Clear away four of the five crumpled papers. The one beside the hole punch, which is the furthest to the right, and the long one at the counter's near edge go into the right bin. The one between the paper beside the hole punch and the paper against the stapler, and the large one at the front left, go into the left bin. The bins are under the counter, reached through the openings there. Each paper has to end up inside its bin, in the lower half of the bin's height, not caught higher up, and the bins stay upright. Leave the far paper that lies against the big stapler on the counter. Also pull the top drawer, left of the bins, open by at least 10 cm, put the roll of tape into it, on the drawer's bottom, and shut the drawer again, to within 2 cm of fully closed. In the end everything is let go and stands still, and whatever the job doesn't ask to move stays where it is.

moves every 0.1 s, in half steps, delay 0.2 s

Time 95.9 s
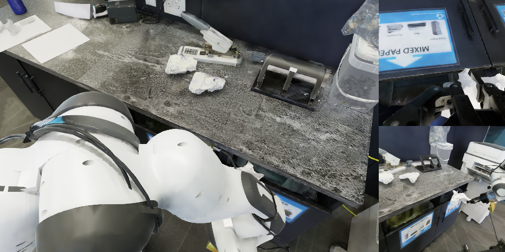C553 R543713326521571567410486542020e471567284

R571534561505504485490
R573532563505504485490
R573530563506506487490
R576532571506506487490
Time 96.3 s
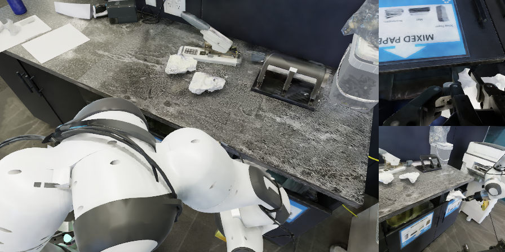C553 R551716335524568570410488542020e475573288

R578534575507506485490
R573534568506506487490
R573538571506506487490
R575538572507506485490
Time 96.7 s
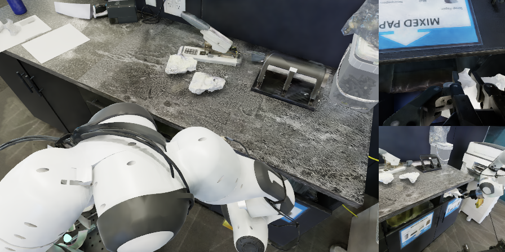C553 R559718347527563573410489543020e478581292

R570536566505506485490
R570538563505506485490
R567538557506506487490
R563536552505508488490
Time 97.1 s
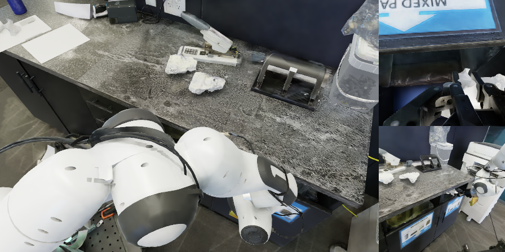C553 R566720355529559575410491543020e481587295

R553532540504508490490
R548530533504508490490
R543528529501506490490
R540526527501506490490
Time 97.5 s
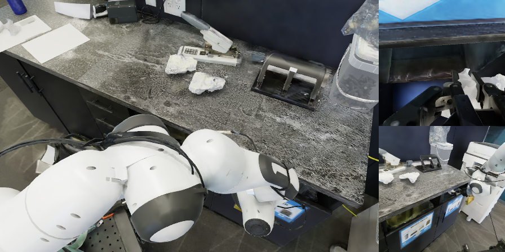C553 R571723362531556577410492543020e483594297

R536524523501506490490
R533524520501508493490
R532524517501508493490
R531522516501508493490
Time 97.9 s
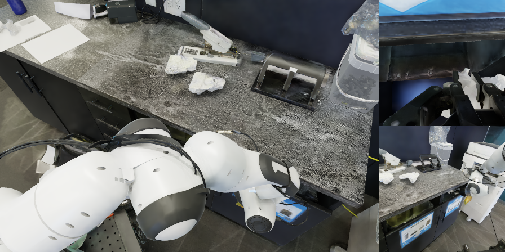C553 R574724366532554578410493542020e484598298

R531522516501508493490
R526520512500508494540
R522518508500508494540
R520516504500508494540
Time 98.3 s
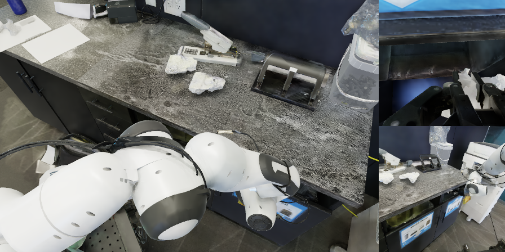C553 R576725368533553578410493543020e484601299

R519516503498508496540
R517514502498506496540
R517514502498506496540
R514514502500506494531
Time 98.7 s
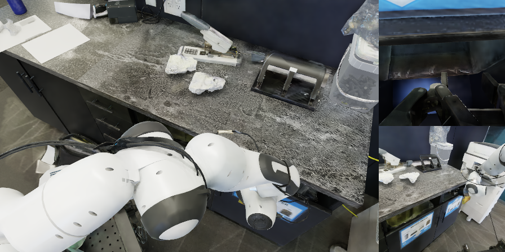C553 R577726369533553578410493543052e484602299

R510510501498504496522
R506506500500502497514
R504500498500500497505
R503496497
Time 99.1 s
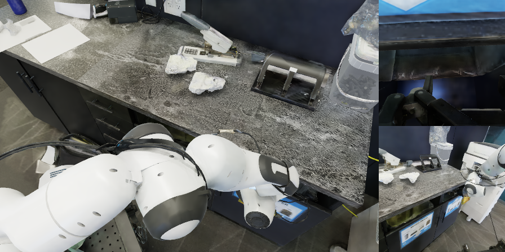C553 R578728369536553577411495545088e485604300

R503496497
R500496497
R498496499
R497498500
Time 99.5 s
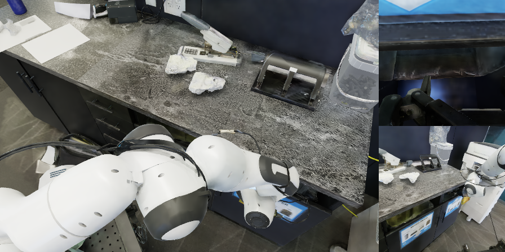C553 R579728369537553577411496545088e485605300

R497498500
R496498499
R496498499
R496498499
R496498499
R496498499
R496498499
R496498499
R496498499
R496498499
R476494479495500506500
R455488461491498511500
R436478445485498514500
R423464436483496517500
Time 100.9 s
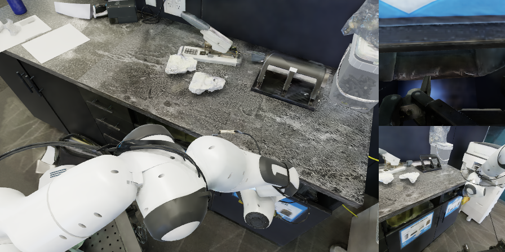C553 R578728368537553576411496546088e485604299

R435464449485494514500
R430452450483494517500
R423448449482496521500
R410432446476496524500
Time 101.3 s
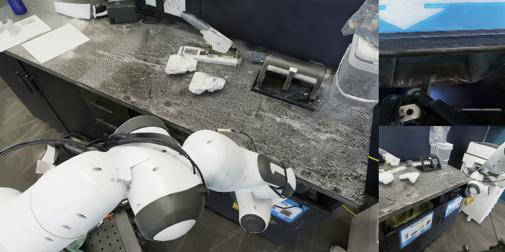C553 R569725361533560573411495545088e482593298

R400416448473496525500
R394392461471498525500
R390376471468498525500
R393364487468500522500
